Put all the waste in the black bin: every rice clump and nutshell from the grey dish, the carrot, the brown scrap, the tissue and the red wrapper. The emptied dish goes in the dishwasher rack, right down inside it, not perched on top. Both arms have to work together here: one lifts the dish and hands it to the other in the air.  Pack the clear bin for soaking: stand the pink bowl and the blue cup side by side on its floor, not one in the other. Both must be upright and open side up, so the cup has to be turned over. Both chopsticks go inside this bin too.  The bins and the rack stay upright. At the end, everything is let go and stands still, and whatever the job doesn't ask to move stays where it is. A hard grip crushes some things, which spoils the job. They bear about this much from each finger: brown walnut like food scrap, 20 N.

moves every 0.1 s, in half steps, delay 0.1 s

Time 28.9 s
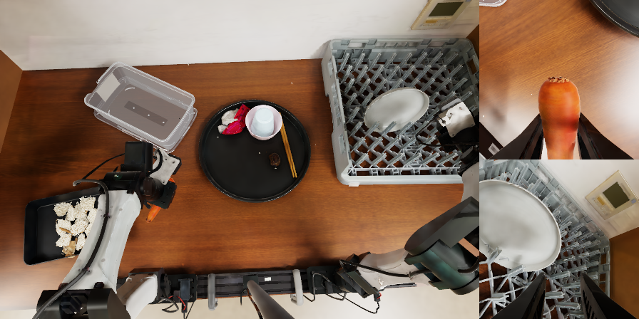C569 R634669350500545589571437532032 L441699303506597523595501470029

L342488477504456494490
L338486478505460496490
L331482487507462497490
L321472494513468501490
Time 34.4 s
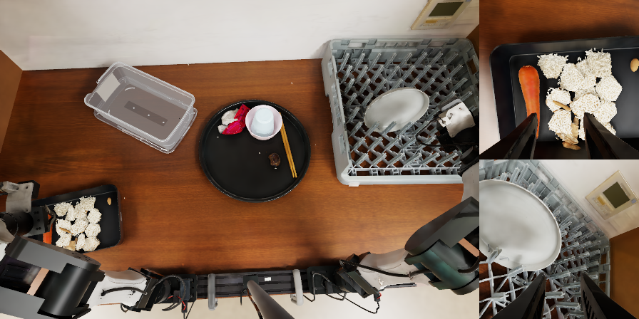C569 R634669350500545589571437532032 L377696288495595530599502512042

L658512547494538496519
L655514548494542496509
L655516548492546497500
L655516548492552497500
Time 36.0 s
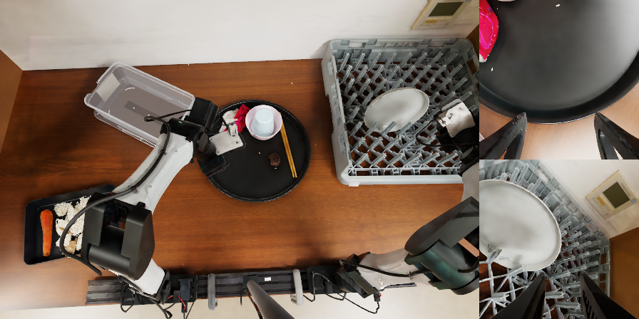C569 R634669350500545589571437532032 L492697330527595513539502408060

L668518554500524504500
L643520536498518505500
L622522520497514508500
L575524500493508509500
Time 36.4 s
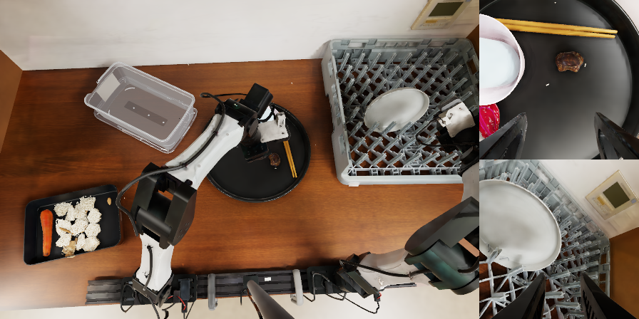C569 R634669350500545589571437532032 L518697336528596509526501403060

L544526491493506509500
L517526493495502509500
L507526502497500508500
L504526505497500508500
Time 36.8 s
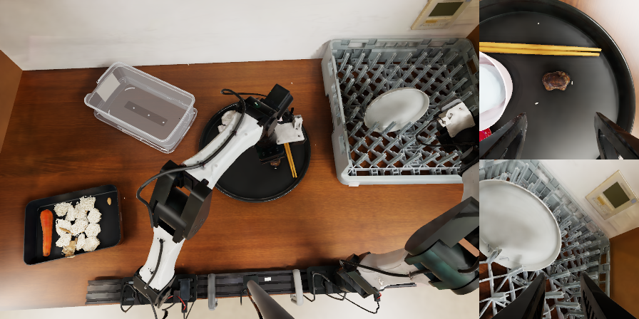C569 R634669350500545589571437532032 L524697335527596507523500403060

L503528503497500508500
L503528503498500507500
L503528503498500507500
L503524501
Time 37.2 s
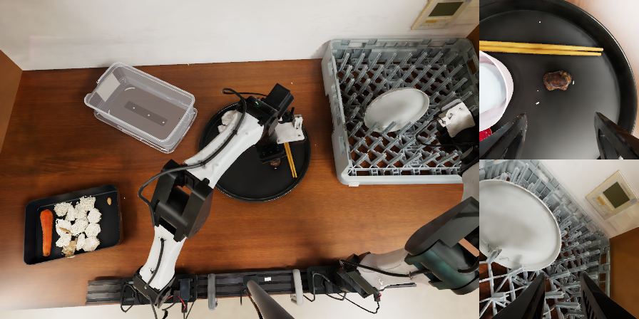C569 R634669350500545589571437532032 L523699335525597506524500403060

L503512501
hold
L503496501
hold
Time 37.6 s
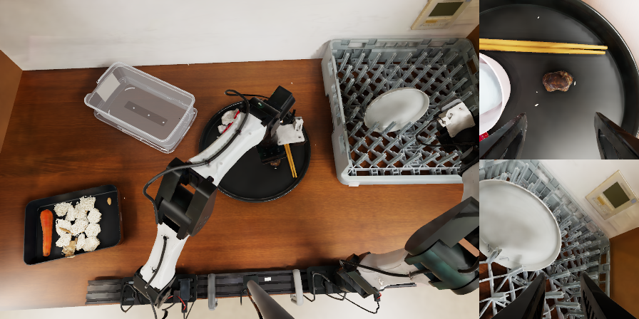C569 R634669350500545589571437532032 L524700335524597506524500403060

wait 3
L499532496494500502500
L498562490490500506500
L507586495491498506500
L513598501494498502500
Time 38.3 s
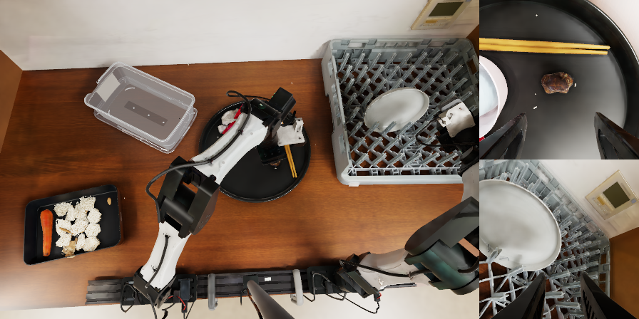C569 R634669350500545589571437532032 L525706336523597505524499403060

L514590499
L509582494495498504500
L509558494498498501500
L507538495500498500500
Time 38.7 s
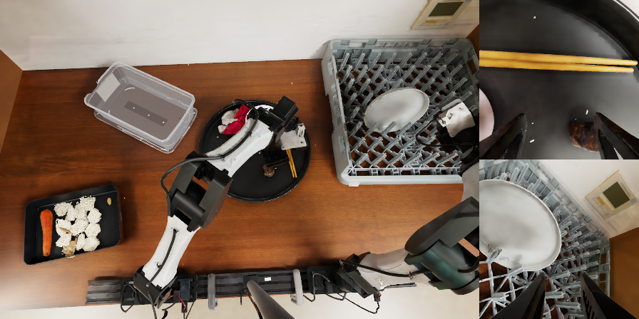C569 R634669350500545589571437532032 L529716338524597506524500403060

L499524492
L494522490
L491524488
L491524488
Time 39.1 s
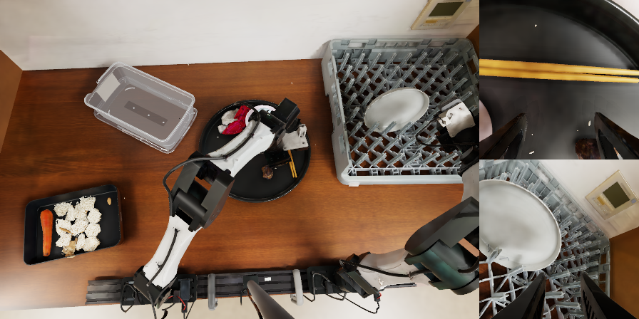C569 R634669350500545589571437532032 L530717338525597507525501403060

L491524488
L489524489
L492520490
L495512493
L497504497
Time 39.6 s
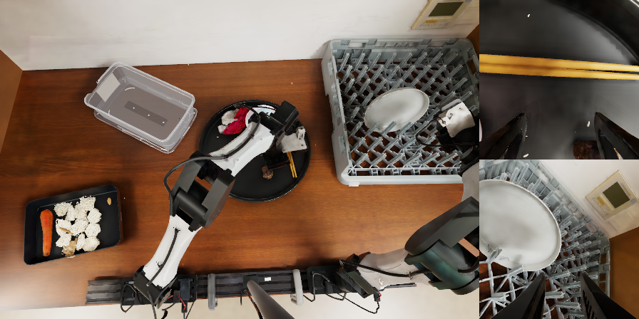C569 R634669350500545589571437532032 L529719337523597506525500403060

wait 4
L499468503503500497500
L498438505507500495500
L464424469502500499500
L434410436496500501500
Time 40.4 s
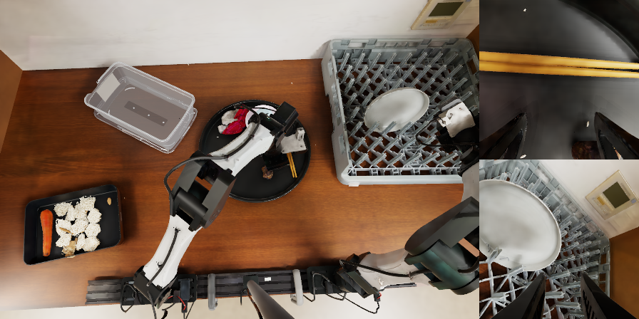C569 R634669350500545589571437532032 L527719335522597504525498403060

L434406438501502497500
L450414460510502492500
L468438485512502491500
L480456499510502492500
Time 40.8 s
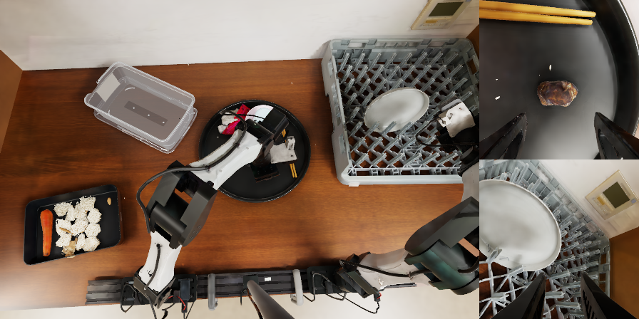C569 R634669350500545589571437532032 L518710324521598502525497403060

L492464507508502493500
L495466509506502493500
L498464512508502493500
L498464512508502493500
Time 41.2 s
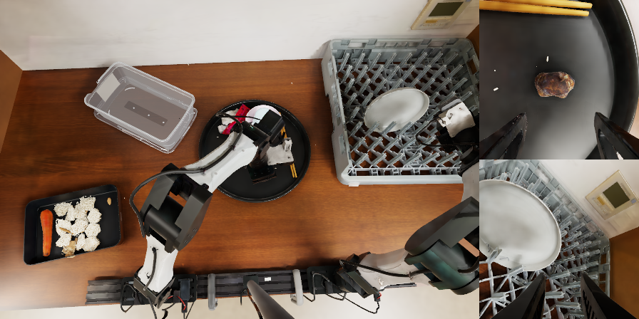C569 R634669350500545589571437532032 L517710324521598502525497403060

L497464510508502493500
L499468509506502493500
L501478504505502496500
L503492501
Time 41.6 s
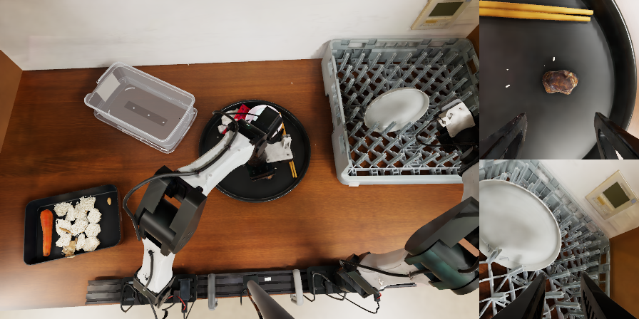C569 R634669350500545589571437532032 L516706325523597506525500403060

hold
hold
hold
L509530501496504501500
L516558502493506505500
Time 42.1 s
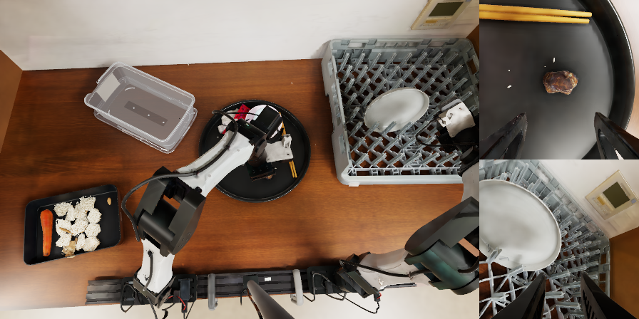C569 R634669350500545589571437532032 L517706325524597506524500403060

L523582499493510505500
L527600498491512506500
L528578500497510503500
L527554498498508501500
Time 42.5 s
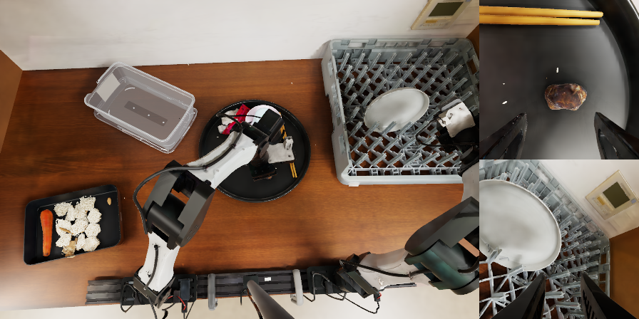C569 R634669350500545589571437532032 L520715327524597505521500402060

L520536496
L510534492495504504500
L507534491495502504500
L508532493495502504500
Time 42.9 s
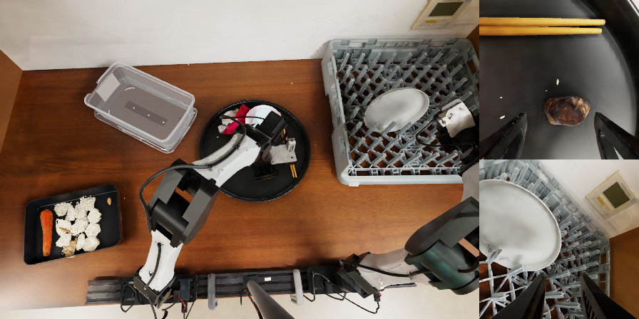C569 R634669350500545589571437532032 L521715328526596507519501402060

L505534491495502504500
L504534490493502505500
L503528492495502504500
L503514497
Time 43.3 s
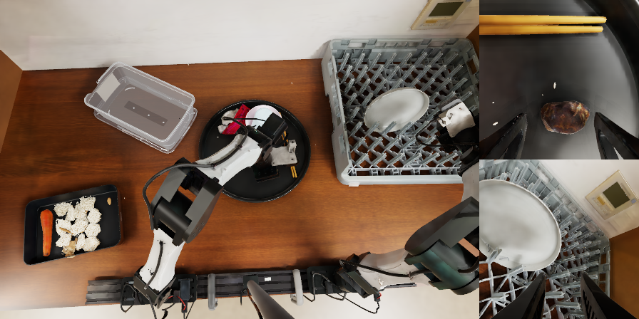C569 R634669350500545589571437532032 L522719327524597504519499402060

hold
L501498504
L501498504
L501498504
L501498504
L501498504
L501498504
L501498502
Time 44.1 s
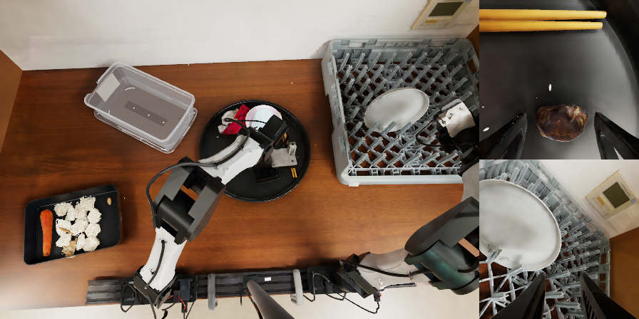C569 R634669350500545589571437532032 L522720327524597504518499402060

L501498502
hold
L501498502500500500495
L500500500500500500495
L500500500500500500495
L499500498500500500495
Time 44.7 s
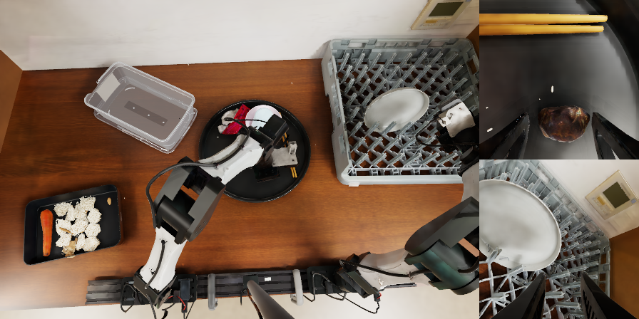C569 R634669350500545589571437532032 L522720327524597504518500402055

L499500498500500500495
L497502499500500500495
L499500498500500500495
L499502498500500500495
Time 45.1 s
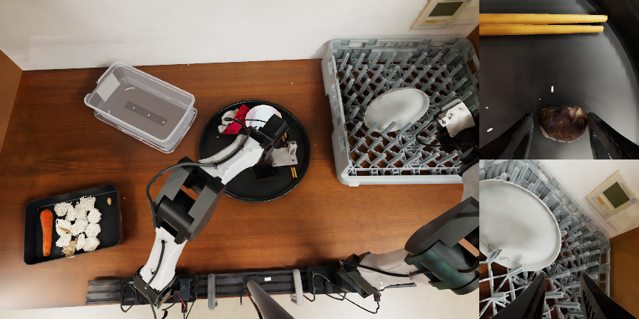C569 R634669350500545589571437532032 L522720327524597504518500402047

L499500498500500500495
L499502498500500500495
L499502498498500501495
L497502497498500501495
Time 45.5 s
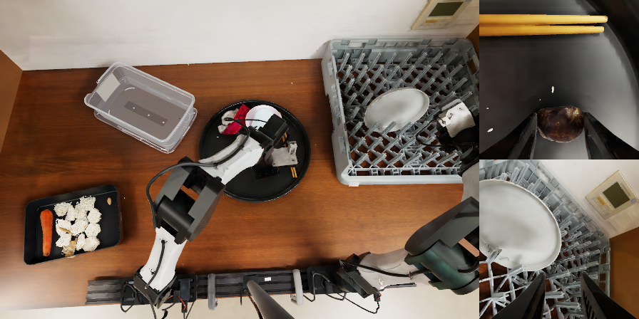C569 R634669350500545589571437532032 L522719327524597504518500402040

L497502497498500501495
L499502496498500501495
L499502496498500501495
L499502496498500501495
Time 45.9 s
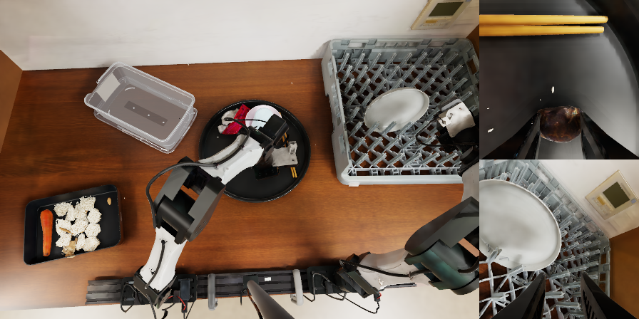C569 R634669350500545589571437532032 L522719327524597504518500402034

L497502499500500500495
L499502498500500500495
L499502496498500501495
L507462508505500496508
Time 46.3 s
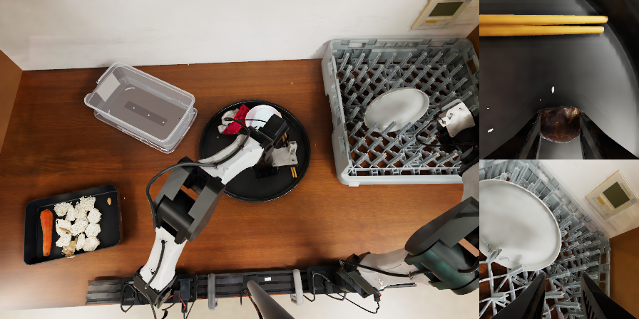C569 R634669350500545589571437532032 L522719327524597504518500402034

L517424521512500491500
L493388498509498494500
L470356478509496494500
L427358456509490494500
